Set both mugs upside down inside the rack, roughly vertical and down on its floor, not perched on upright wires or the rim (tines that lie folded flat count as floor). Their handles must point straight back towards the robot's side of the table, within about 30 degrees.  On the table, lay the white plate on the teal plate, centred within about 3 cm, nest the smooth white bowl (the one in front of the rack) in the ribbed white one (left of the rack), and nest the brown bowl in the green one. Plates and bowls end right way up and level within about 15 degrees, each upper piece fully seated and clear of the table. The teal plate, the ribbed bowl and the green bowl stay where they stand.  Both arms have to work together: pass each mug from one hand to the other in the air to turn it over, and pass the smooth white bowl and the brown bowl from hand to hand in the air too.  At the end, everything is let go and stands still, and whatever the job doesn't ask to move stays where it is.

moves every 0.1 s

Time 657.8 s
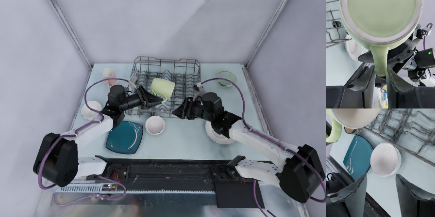C559 R509667344431544557570561537042 L492652353587515547524404487013

R496528503493512486500 L480539520497496532490
R495526502493511487500 L480540520497495532490
R494525501492511487500 L479542521496495532490
R493524501492511488500 L478545522495494533490
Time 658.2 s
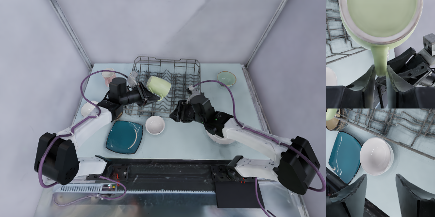C559 R506673343441555558579553531042 L487659359577536553550415485013

R493524500492511488500 L477546522495494533490
R494525499492511488500 L476544521495494533490
R495526498492511488500 L477542520496494532490
R495525498493511488500 L477540520496495532490
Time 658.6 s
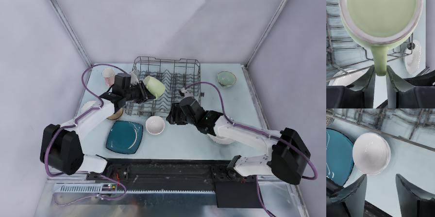C559 R502679341450565558586545524042 L480668367559556558573433490013

R495525497493511487500 L478538519497495531490
R495525497493511487500 L478537519497495531490
R495525497493511487500 L477536519497494531490
R497525497493512487500 L477535520497493532490
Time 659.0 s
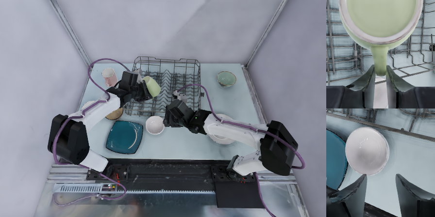C559 R499684339461573556592536517042 L475677373539569561589456492013

R499525496494511487500 L477534519498493530490
R500523497494511488500 L478531517498494527490
R502520497495510489500 L479527513497494524490
R504516499497509492500 L483519508497495517490
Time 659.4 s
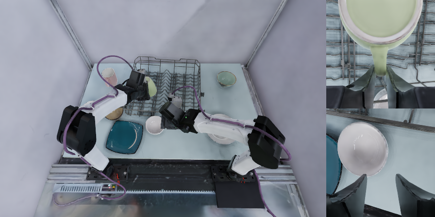C559 R496688338471578555595528511042 L471684379520575563597478496013

R504514499497507493500 L486515507497496515490
R504514499498507493500 L488514505497496513490
R502514500498506493500 L489515506497496513490
R502514499498506493500 L490517504496496512490
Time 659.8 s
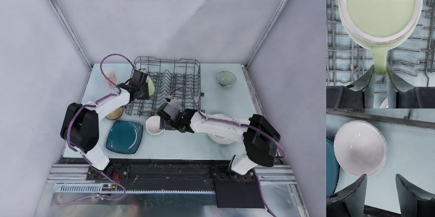C559 R496690337475580554596525508042 L468685381512575565599487497013

R503514499498506494500 L490517503496496511490
R503513500498506494500 L490515504496496511490
R503513500498506494500 L490514504496496511490
R503512500498505494500 L492512503496496509490
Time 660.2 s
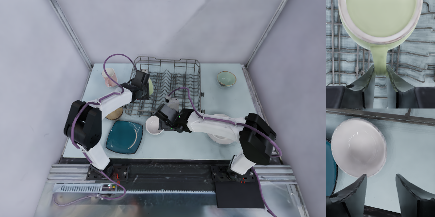C559 R495691336478582553597523506042 L467688383506575565600494498013

R504510500499505495500 L493511500496497507490
R505509500500505496500 L493510498496497506490
R505509501500504496500 L494510497496497505490
R505509501500504496500 L495510497495497505490
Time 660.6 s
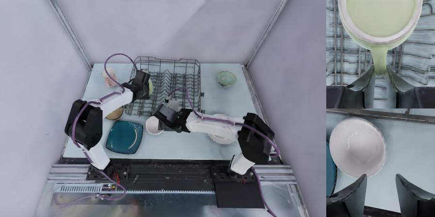C559 R495692336480582553598521504042 L466688384504575566600496499013

R505508501500503496500 L495510497495497504490
R504506501500503497500 L496509497495497504490
R501501501 L496507496496498502490
L497503497498498501490
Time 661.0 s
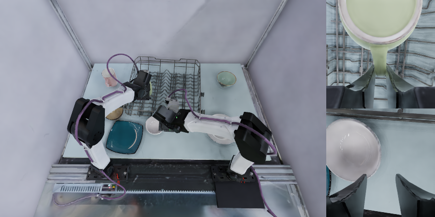C559 R496694336484583553598518501042 L465690383500578563600500500013

L499501498
L500499500
hold
hold
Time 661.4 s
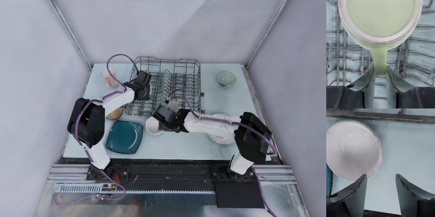C559 R496693337484583554598518501042 L465690383499578562600500501013

hold
R499504503 L501503500
R498507506 L501508499
R497513511 L501515498
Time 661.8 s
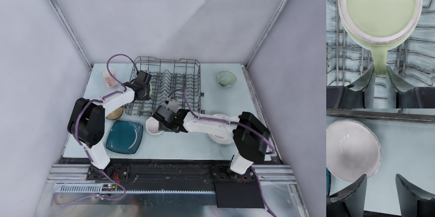C559 R496695337485583553599517501042 L465690383499578563600500501013

R494514515 L501521498
R493512516 L500525496
R494510517501498503500 L498528494498500500490
R493506515501498503500 L498526495
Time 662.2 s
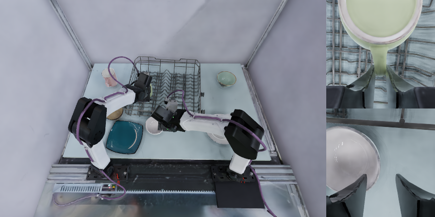C559 R496700340487584553599516500042 L466694383500578563600499501013

R493505513501497503500 L498522496
R494506510500497503500 L499520497
R494505510500497503500 L498520496
R494505510500498503500 L498520495
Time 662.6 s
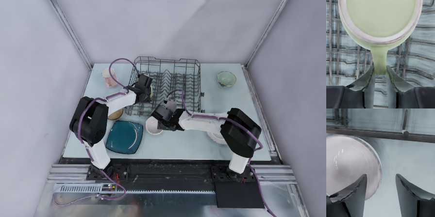C559 R495702342486583554599516500042 L466696383500577563600499502013

R494506509500498503500 L498521495
R495505507500498503500 L498518495
R495502506500497503500 L498516495
R496499505500497503500 L497514495
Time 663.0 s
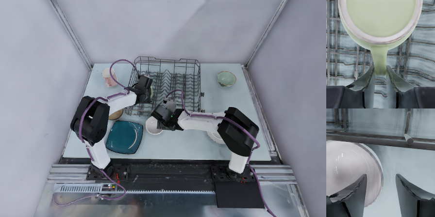C559 R494703343486583554599517500042 L466698383500577563600499502013

R497500504500497502500 L497514494
R498500503 L497514494
R498500503 L497514493
R499500503 L497512494
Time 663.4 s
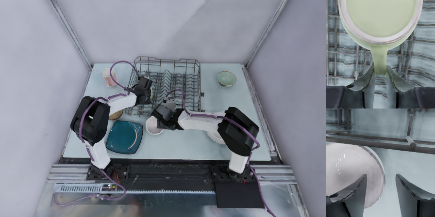C559 R494703344484583554598518501042 L466700382500578563600499502013

L499507497
L499505498
R500502499 L500505497
R501502498 L500504497
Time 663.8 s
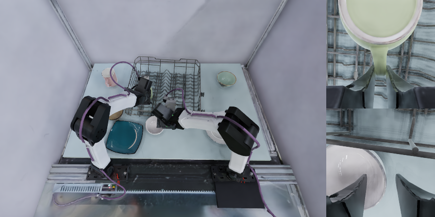C559 R493703344482583554598519503042 L466700382500577564600499502013

R502502498 L500504496
R502502498 L499504496
R502502498 L499504496
R502502499 L499504496
R501501499 L499504496
L499504496
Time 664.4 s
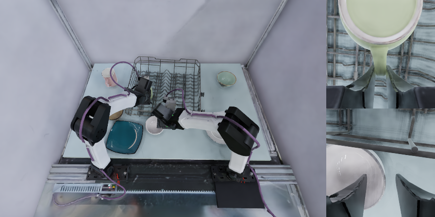C559 R493703344482583553598519503042 L466700382500577564600499502013

L499503496
L500503496
R501500499499501500460 L500503496498500500530
R501500499500501500460 L500503497498500500530
R501500499500501500472 L499503497499500500526
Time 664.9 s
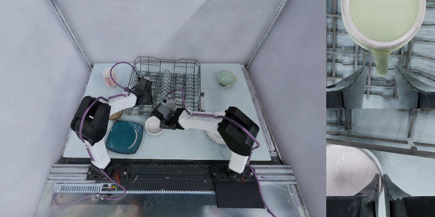C559 R494703344483583553598519503005 L466701382500577563600499501042

L499502498
hold
L500498501
L500497502
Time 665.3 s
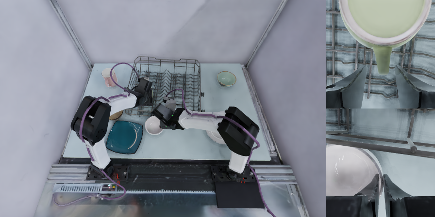C559 R494703344483583553598519503005 L466702381500578562600499501042

L500496502
L501495501
L501487498
L501478495
R500497500 L500464490500500499500
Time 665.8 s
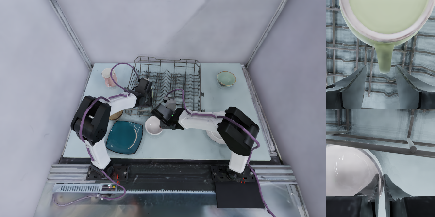C559 R494703344483583553598519502005 L465702379499580560600500501042

R500494499 L501449488
R501492498 L502439490503500497500
R502485496 L505433490503501495500
R504479494500499499496 L506436487501502495500
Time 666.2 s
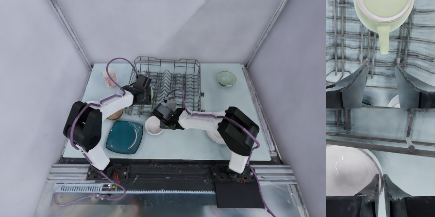C559 R494703344484583553598519501005 L465690376500580560600499500042

R505472491 L506440481498503495500
R503471493 L505453483498503496500
R504458493502497502496 L509450474495504494500
R505445494503496504496 L514447465493506493500
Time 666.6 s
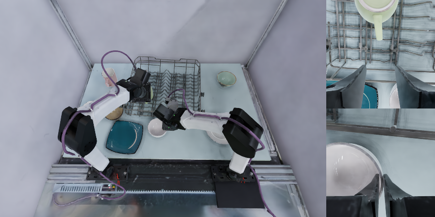C559 R499701340488586550599513501005 L467679371505583556600497497042

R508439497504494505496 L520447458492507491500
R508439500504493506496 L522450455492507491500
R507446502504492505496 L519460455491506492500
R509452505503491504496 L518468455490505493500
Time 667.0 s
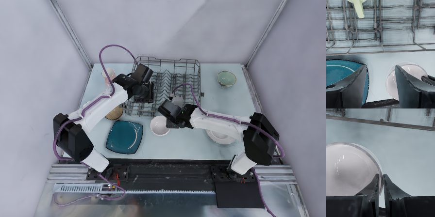C559 R503688338484584551599516504002 L474668359514587548599489489042

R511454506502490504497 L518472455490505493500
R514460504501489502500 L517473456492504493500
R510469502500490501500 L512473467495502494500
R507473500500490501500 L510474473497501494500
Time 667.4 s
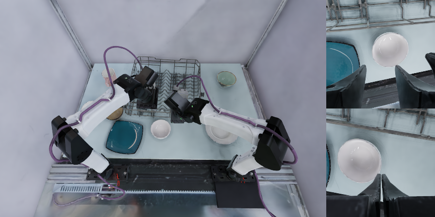C559 R507679340480583552598518509000 L479665348519591538598485485042

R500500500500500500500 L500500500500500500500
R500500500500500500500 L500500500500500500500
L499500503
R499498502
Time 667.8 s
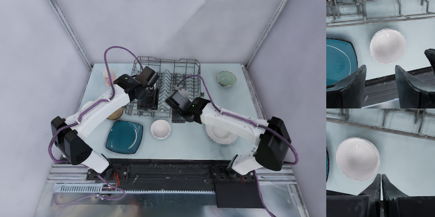C559 R508679340480584551598518509000 L480664347520591537598485485042

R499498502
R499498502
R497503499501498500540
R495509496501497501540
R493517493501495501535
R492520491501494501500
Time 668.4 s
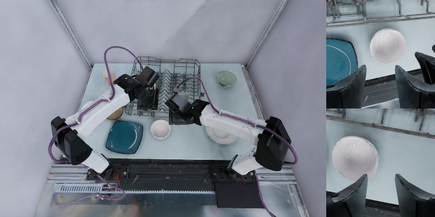C559 R508683339481584550598517510041 L480664347520591537598485485042

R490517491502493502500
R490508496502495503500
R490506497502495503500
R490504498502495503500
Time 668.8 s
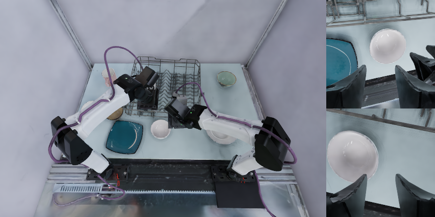C559 R507687337479584550598518512042 L480664347520591537598485485042

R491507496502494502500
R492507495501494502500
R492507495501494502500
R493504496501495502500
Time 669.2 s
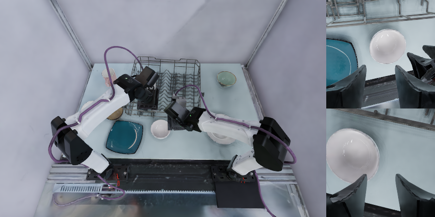C559 R506690336477583550597518514042 L480664347520591537598485485042

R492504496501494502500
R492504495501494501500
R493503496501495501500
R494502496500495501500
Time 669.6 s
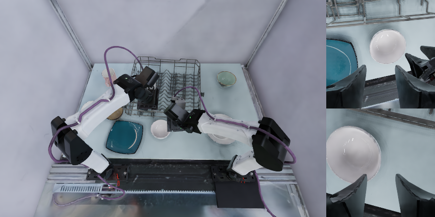C559 R505691335476583550597519516042 L480664347520591537598485485042

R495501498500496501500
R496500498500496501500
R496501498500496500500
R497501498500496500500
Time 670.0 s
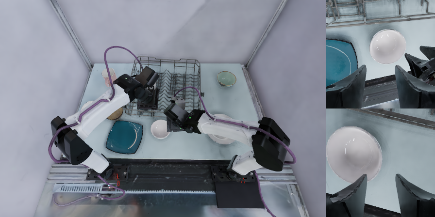C559 R505691335475583551597519517042 L480664347520591537598485485042

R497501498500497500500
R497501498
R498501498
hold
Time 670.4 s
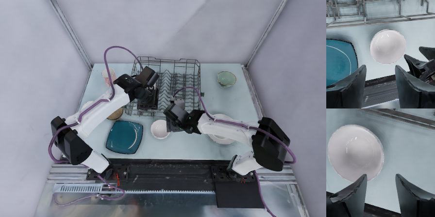C559 R504691335474582550596519519042 L480664347520591537598485485042

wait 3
R500505502
R498510504
R496517507
R495521510499500500500
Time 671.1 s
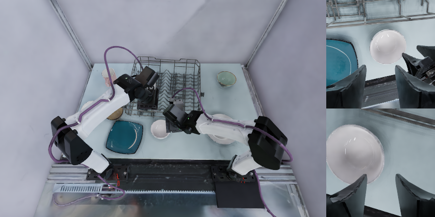C559 R503695335474583549596519519042 L480664347520591537598485485042

R495518510
R495514511
R496509512
R497508512
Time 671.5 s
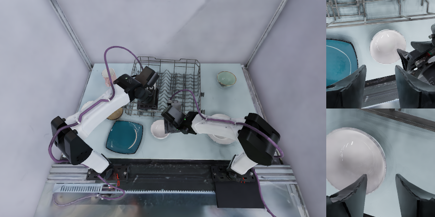C559 R502700336474583548596519520042 L480664347520591537598485485042

R498508511
R499508510
R500505509
R500505509
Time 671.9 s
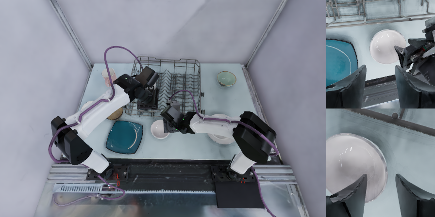C559 R501702338473583549596519521042 L480664347520591537598485485042

R500505509
R500505508
R501503507
R502500506
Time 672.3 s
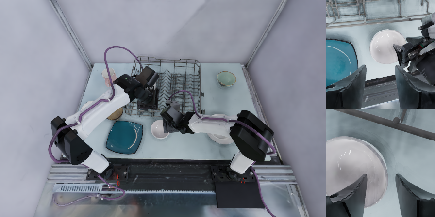C559 R500704339473583548596519521042 L480664347520591537598485485042

R502499506
R502499506
R503499505
R502499504
R501499503
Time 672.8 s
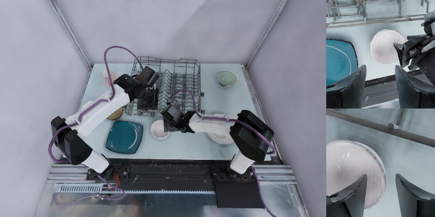C559 R501704340473583549596519520042 L480664347520591537598485485042

hold
hold
hold
R499499500500500500460
R499499500500500500460
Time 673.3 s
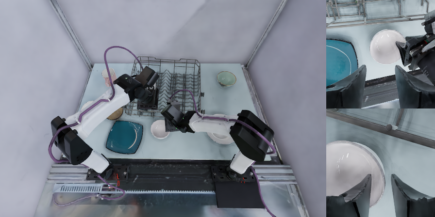C559 R501704340474583549596519519017 L480664347520591537598485485042

R499499500500500500472
hold
R499498501
R499499501
R499498501
R499499501
R499499501
R499499500
R499497501 L500499499
R499496501 L500497500
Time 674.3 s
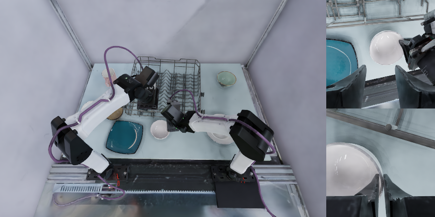C559 R501704340474583549596519519005 L480664347520591537598485485042

R500487501 L501489496
R500478501 L502482492499500499500
R503464502 L504479484497501499500
R505451503 L505481476495501499500
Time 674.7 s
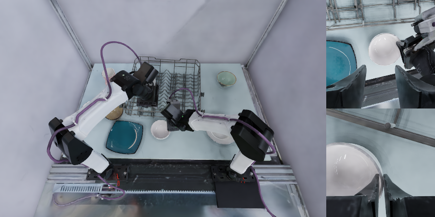C559 R502701339476585547597516519005 L481658348522589540597483484042

R507448503502500503496 L505486473494501499500
R510443502502500504496 L505495472493501499500
R512445500502500503496 L504499473493501499500
R515449498 L505500474494500498500
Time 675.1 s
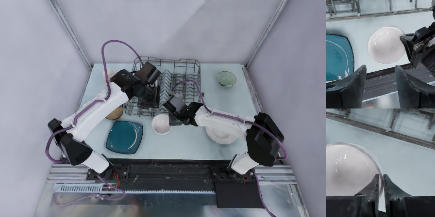C559 R504688341476584548597517518005 L483656343522590537597483484042

R512460497 L504499477495500497500
R511465497 L502501481496500497500
R510469497 L499503484496500498500
R509469497 L498504484496500498500
